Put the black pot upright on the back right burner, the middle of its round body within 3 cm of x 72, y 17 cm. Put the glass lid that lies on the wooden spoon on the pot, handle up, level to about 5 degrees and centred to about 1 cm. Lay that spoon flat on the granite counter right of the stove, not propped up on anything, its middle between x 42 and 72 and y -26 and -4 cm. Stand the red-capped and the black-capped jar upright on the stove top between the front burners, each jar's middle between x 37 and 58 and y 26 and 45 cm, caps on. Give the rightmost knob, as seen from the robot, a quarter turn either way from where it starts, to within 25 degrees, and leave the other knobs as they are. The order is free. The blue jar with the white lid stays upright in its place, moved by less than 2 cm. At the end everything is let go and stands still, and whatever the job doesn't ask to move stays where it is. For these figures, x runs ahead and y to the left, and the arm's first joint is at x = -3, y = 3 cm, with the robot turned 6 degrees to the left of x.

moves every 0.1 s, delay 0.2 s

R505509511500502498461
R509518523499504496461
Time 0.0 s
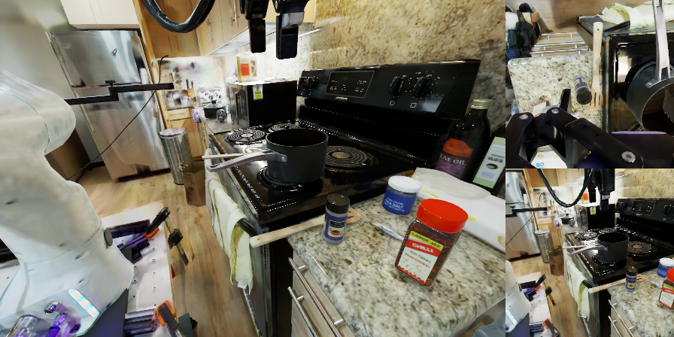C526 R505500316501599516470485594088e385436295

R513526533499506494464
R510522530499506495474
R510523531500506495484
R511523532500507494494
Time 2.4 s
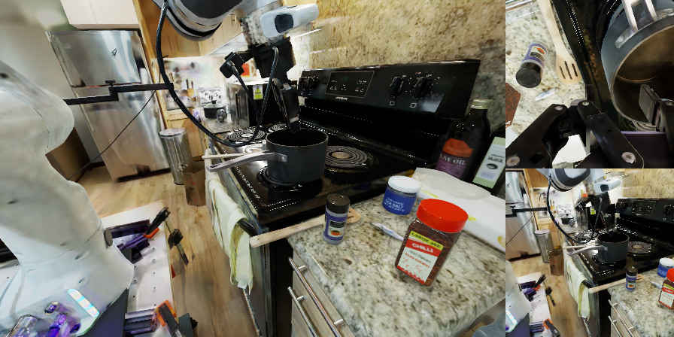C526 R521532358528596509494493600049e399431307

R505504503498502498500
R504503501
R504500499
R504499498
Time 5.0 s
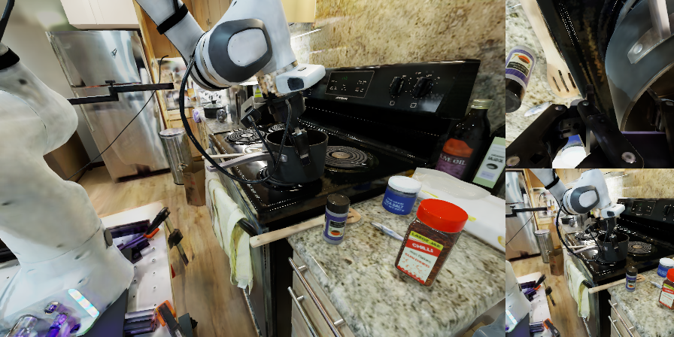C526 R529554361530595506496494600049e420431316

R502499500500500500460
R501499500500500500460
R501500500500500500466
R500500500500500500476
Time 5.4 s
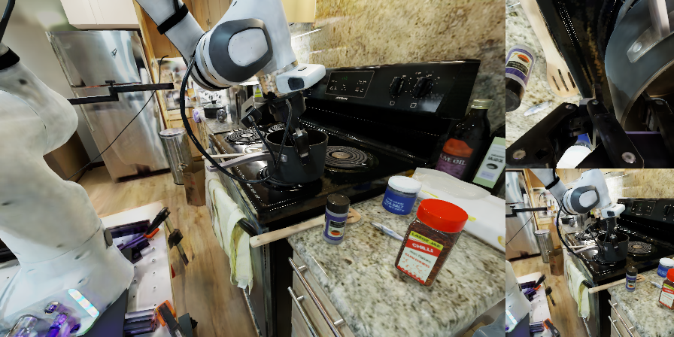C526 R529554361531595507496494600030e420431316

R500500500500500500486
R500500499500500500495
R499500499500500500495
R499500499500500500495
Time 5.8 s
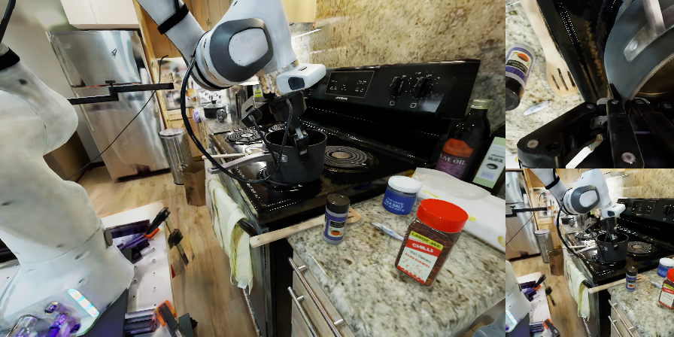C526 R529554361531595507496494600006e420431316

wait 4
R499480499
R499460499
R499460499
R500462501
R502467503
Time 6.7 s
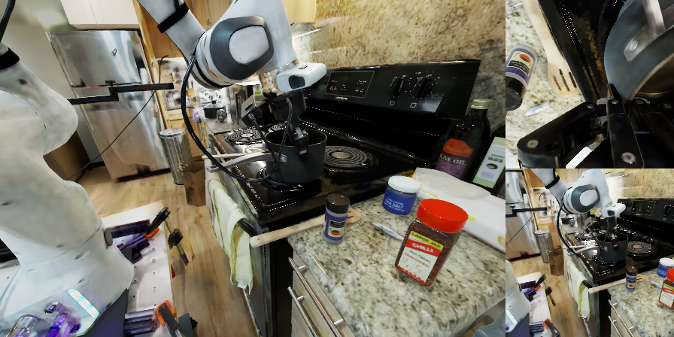C526 R529553361529595505497495600006e419431316

R502474504502499498495
R502477505
R502478505503499499495
R502480504
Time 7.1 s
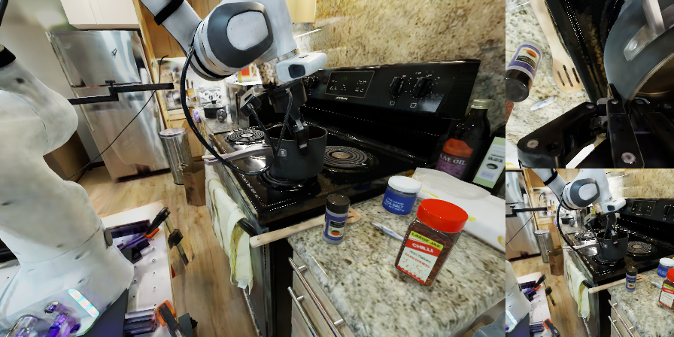C526 R529550360529595504497496600006e416430315

R501484503
R500491501
R499498500
R499503500
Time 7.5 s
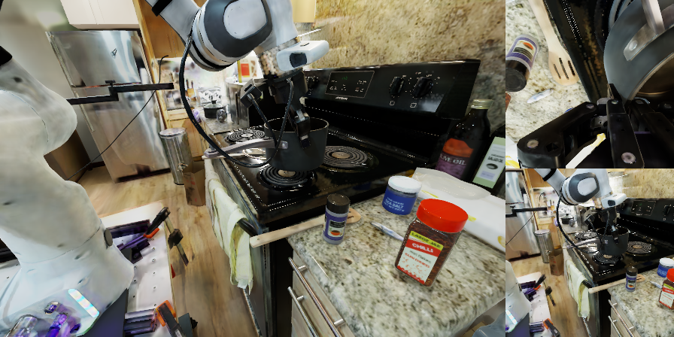C526 R529544361530595507496494600006e413430314

R500505500
R500505500
R500505500
R513504508500494500495
R526503516500488500495
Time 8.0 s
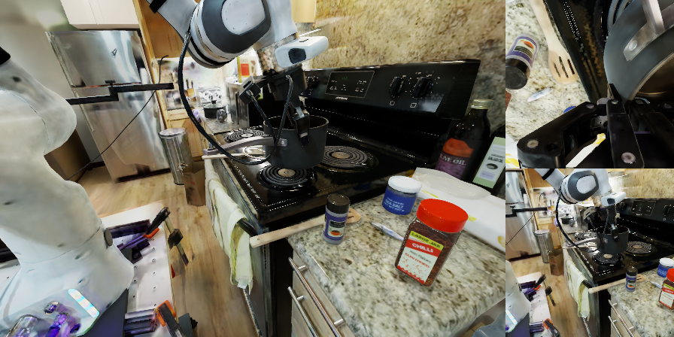C526 R529543361530595507496494600006e413430313

R532502519500487499495
R542501525500484499495
R548501528500482499495
R545502527501484499495
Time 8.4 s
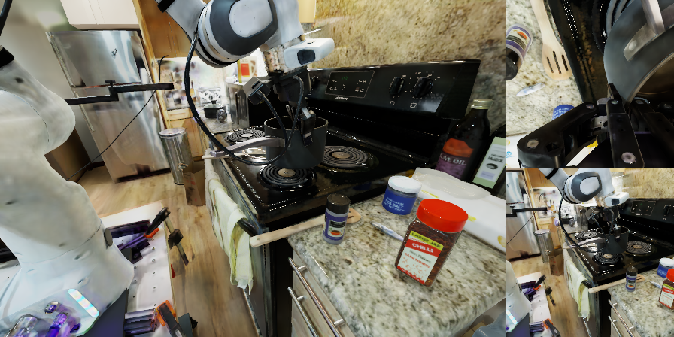C526 R532544364529595509486494599006e417430314

R547502528501483500495
R548503529500482500495
R542503526500484500495
R544504527500483501495
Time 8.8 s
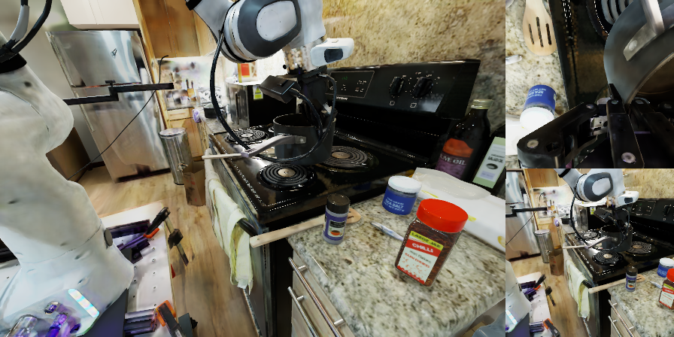C526 R543544370528595515469494595006e427432318

R545505528499482501495
R540505525499484501495
R543505526500483501495
R545506527500482501495
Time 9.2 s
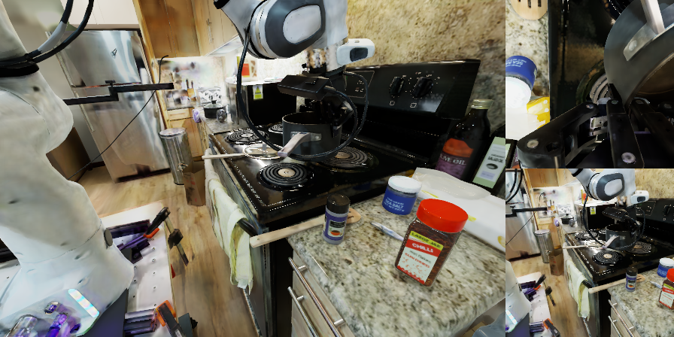C526 R554544377525595520453495588006e438435321

R541506525500484502495
R543507526500483502495
R545509527500482502495
R541509526501484502495
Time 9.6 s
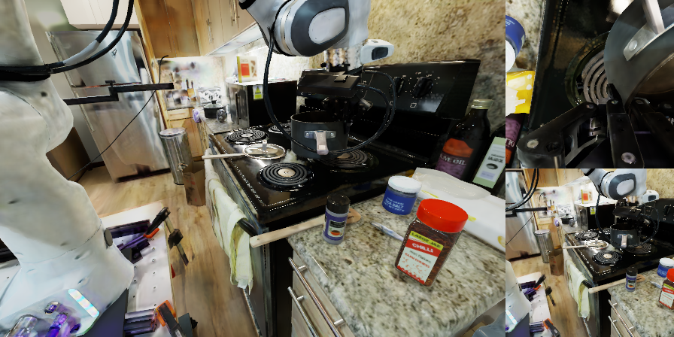C526 R564544384522595523438496578006e448440325

R543510527501483502495
R545511528501482502495
R541511525501484503495
R543511526502484503495
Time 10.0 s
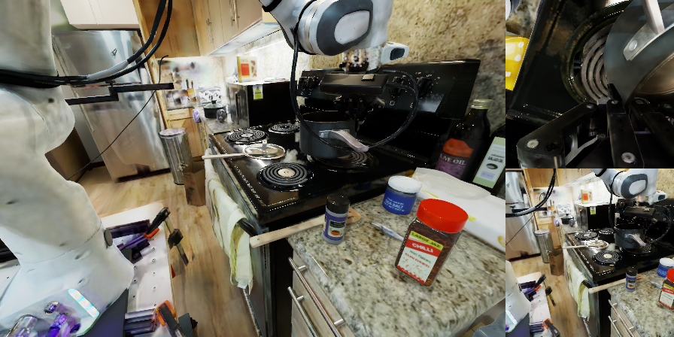C526 R574545390518595525425497566006e458447328

R541512524502485502495
R539511522502486502495
R533511517501490502495
R527514512501492502495
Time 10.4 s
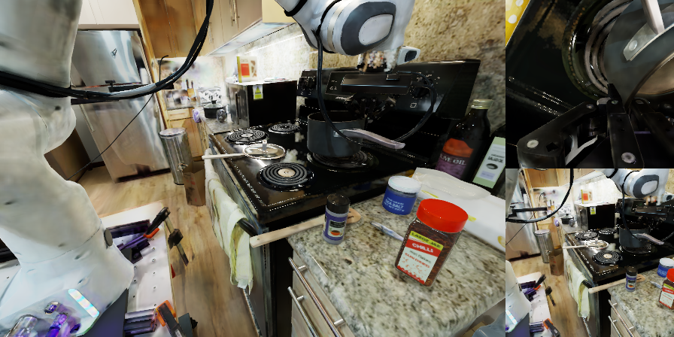C526 R584547397513595528415496552006e468457331

R522517508500494502495
R518518505500496502495
R515518502500497502495
R513516501500498502495
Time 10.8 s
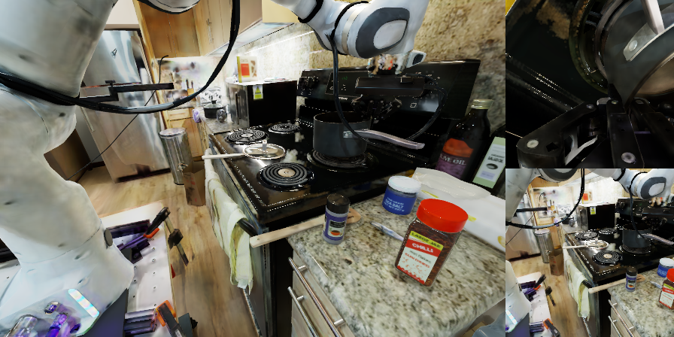C526 R590549402510595530410496544006e475465333

R510514500
R507514499
R505515498
R503513497
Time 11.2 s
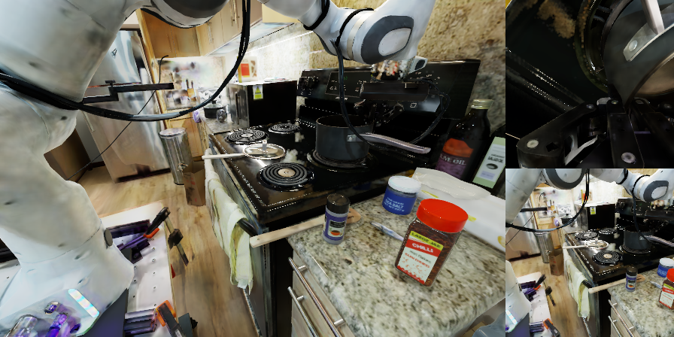C526 R593552403509595531409496541006e478470334

R503512496
R503510496
R503509496
R503508496
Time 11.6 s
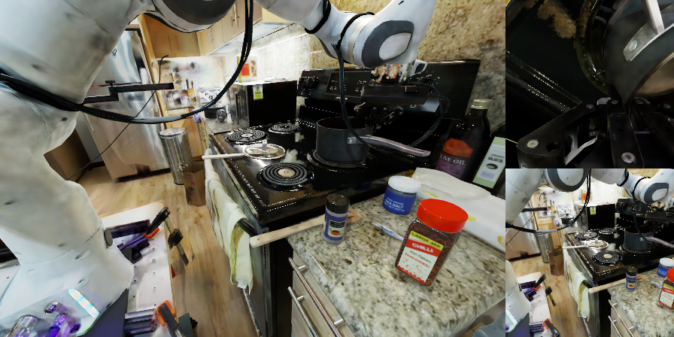C526 R593554403509595531409495541006e479472335

R502508496500501502532
R502507497500501502532
R501507496499501502528
R499512496498501502519
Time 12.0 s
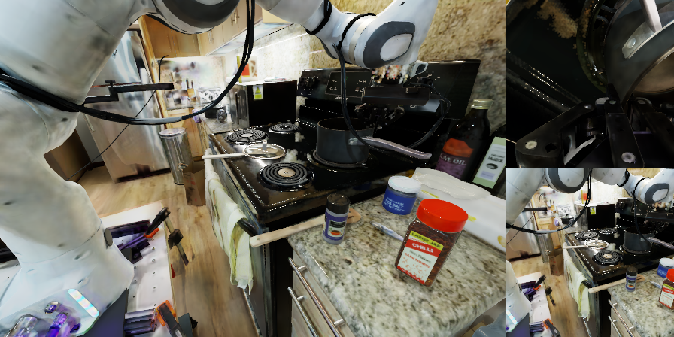C526 R594553403509595531409495540014e479473334

R498515499498501502510
R498514501
R499508501
R500502501
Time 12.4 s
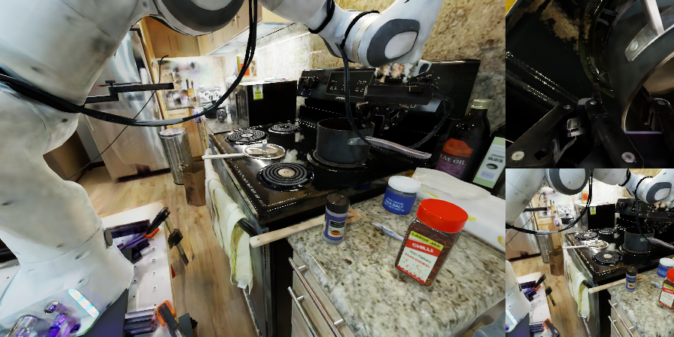C526 R594554402507595531409494541038e480474334

R501497500
R500496500
R500497500
hold
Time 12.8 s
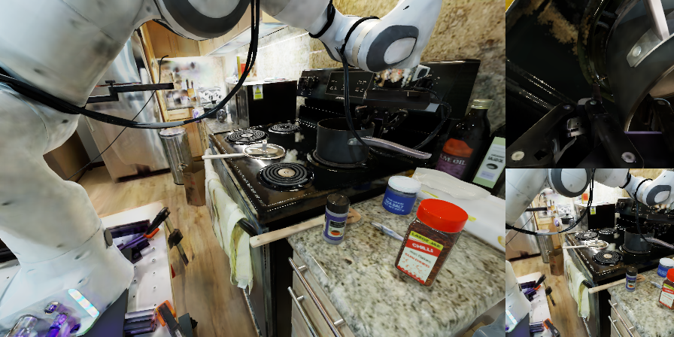C526 R594556402507595530409493541038e481475334

R499500498
R499500498
R499500497
R499500497
R499500498
R498500499
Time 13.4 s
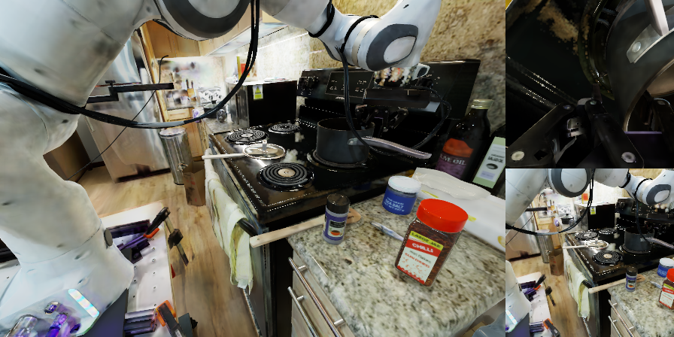C526 R594556403507595530409494541038e481475334

R498499500
R498499500
R498499499
R498499499
R498499499
R498499499
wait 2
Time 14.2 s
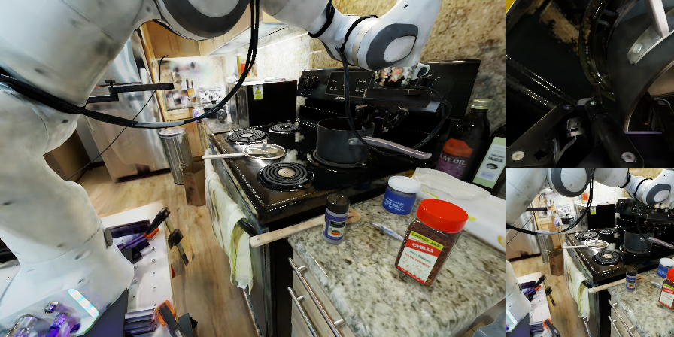C526 R594556403507595530409494541038e481475334

hold
hold
hold
hold
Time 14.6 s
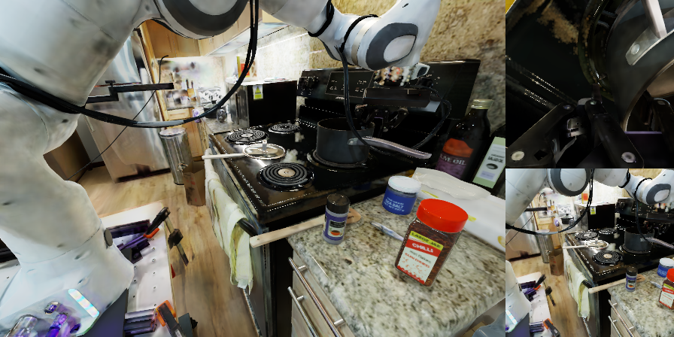C526 R594556402507595530409494541038e480474334

hold
hold
R500479494
R498457487
R500443483499502493505
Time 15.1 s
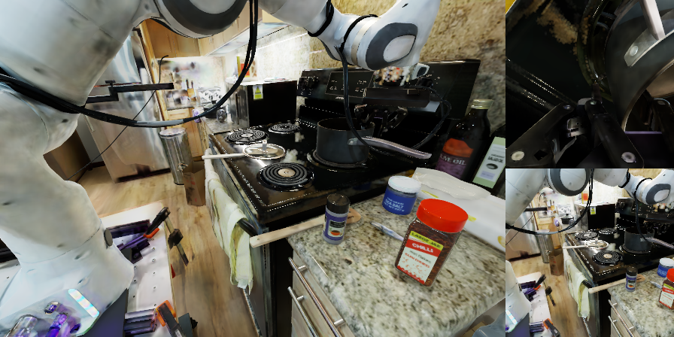C526 R594555402507595530409494541038e480473334

R501436481498503487505
R502448485496505481500
R503463488494506477500
R504478492495507476500
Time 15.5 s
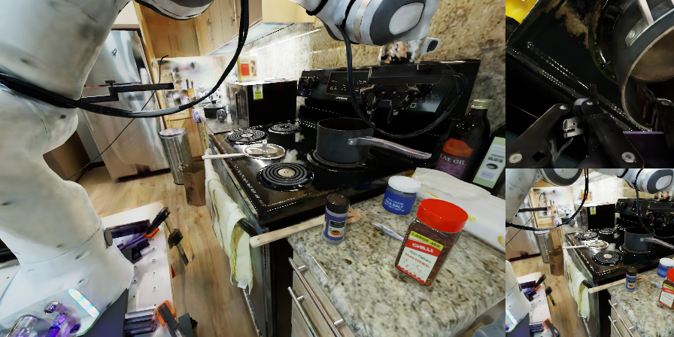C526 R596540398515594529410501543043e476466332

R504486496497508476500
R505488497501509477500
R506486496506511478500
R506485497510512480500
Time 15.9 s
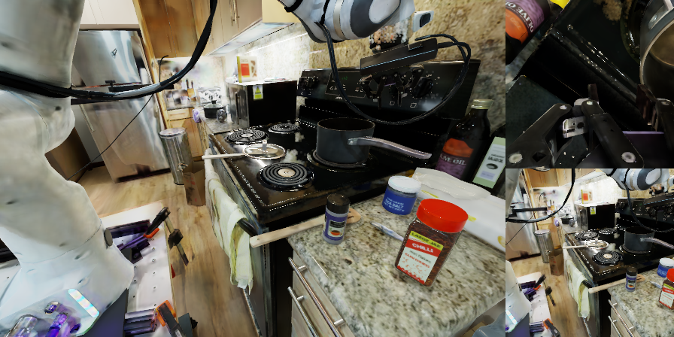C526 R599531396539589524417523550043e467455332

R505484497513512482500
R505485499516511485500
R504485502518511486500
R505485503520511488500
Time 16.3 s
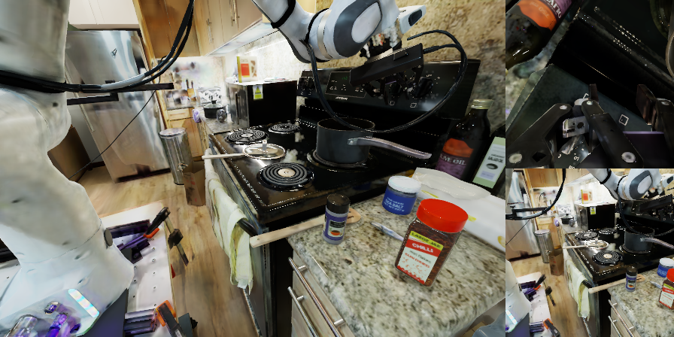C526 R603526394559576526430533563043e462451332

R505486504521511489500
R506486504522510490500
R506486506523510490500
R507487507523509490500
